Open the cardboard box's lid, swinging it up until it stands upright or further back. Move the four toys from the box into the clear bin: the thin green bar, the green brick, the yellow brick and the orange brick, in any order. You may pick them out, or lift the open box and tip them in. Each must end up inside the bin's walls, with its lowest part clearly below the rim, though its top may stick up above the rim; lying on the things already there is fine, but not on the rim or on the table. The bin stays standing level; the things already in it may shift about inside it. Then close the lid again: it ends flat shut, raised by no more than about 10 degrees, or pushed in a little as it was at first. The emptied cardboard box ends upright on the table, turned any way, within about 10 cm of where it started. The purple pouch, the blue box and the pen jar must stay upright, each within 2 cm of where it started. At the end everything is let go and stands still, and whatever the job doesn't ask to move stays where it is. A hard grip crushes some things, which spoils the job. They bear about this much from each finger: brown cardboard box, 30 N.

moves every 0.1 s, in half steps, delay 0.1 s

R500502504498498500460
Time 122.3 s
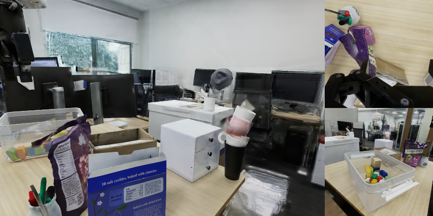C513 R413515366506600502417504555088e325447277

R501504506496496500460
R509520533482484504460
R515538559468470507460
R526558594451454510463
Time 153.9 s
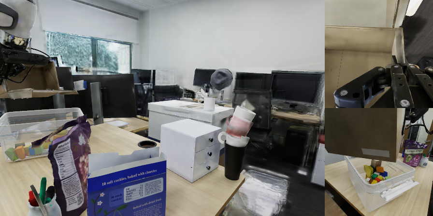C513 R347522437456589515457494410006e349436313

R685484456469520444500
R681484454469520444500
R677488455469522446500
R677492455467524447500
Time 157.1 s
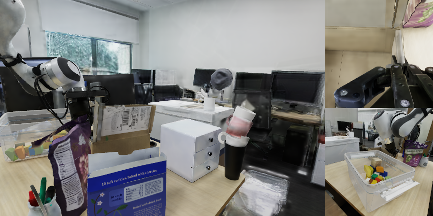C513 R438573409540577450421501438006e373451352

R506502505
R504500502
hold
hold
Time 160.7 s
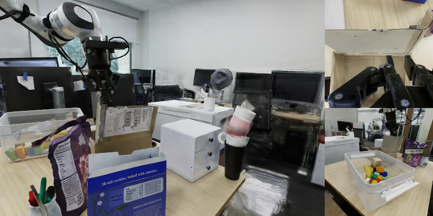C513 R455528414527591468419503441023e370443338

R599492443529496530500
R590524448526494524500
R565560460519494516500
R542586472513494511500
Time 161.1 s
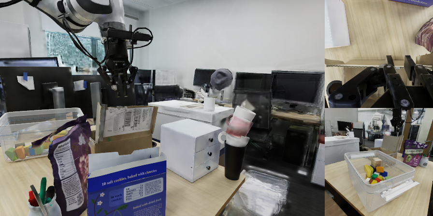C513 R470526402515597479418500442023e373443334

R507582509509494507500
R482568542506494505500
R449542587504494504500
R428524617504496504500
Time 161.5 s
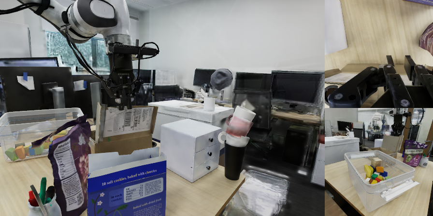C513 R469536403513597481420499441023e375443334

R417522634
R419528635
R430550624
R442572615
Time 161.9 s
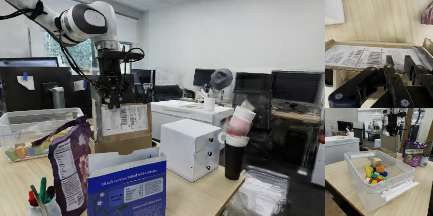C513 R455539420513598483421500439023e374445339

R456602600
R466622593
R484620572
R497610554
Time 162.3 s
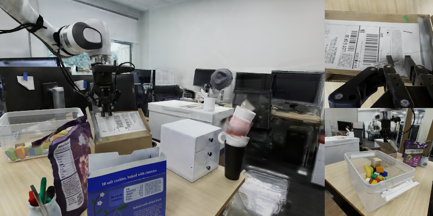C513 R446553431511598483420499440023e376449345

R507598538
R513590529
R512568523
R512552521
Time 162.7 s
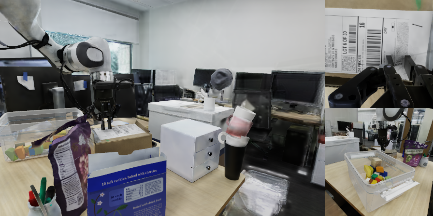C513 R445566434511598483420498440023e379453350

R510490517502500496540
R509436515502500496540
R507380507508500501540
R500340496513500507540
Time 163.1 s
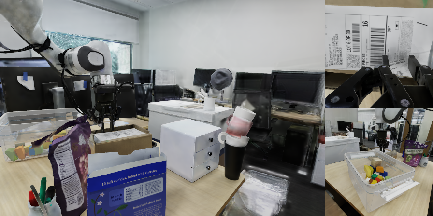C513 R446563435512598484420501440044e379452349

R491344489513500513540
R488362483511498513536
R489412487507496511527
R490456495503496510518
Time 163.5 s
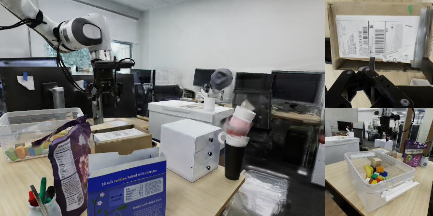C513 R446540433510599491419503442079e374446342

R492490501501496510509
R492506505499496510500
R494508505499496510500
R496508504499494508500
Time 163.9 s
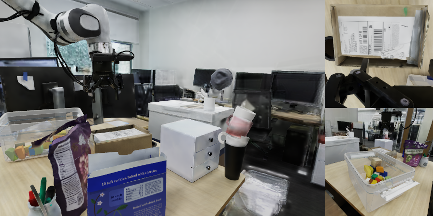C513 R446538433509599492419503442088e373445340

R497508506499494508500
R501506506501496506500
R503504508
R505500508
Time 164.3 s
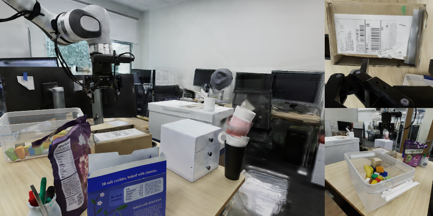C513 R445539432507599492420500440088e373445341

R505498508
R503496506
R500498504
hold
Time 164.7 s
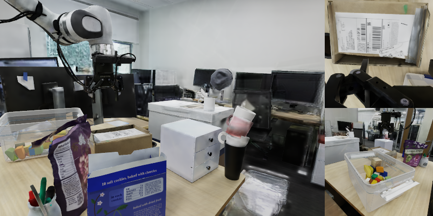C513 R445539433506599492420500440088e374446341

hold
hold
hold
hold
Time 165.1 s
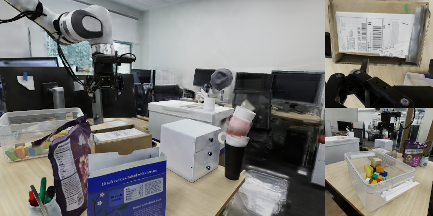C513 R445539434506599492420500440088e374446342

hold
hold
hold
hold
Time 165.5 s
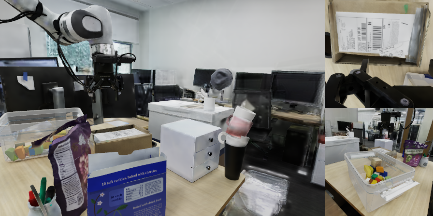C513 R445539434506599492420500440088e374446342

hold
hold
hold
hold
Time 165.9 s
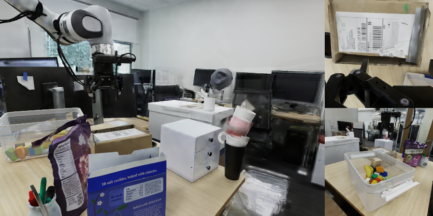C513 R445539434506599492420500440088e374446342

done
